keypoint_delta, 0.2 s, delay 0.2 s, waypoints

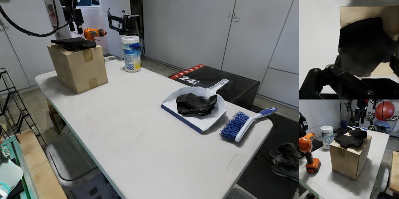R -355 146 841, -1 100 1, -69 -1 72, 88. Camera 434, -2 54 84, 100 3 0

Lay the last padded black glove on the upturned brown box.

R475424423498498499505502494
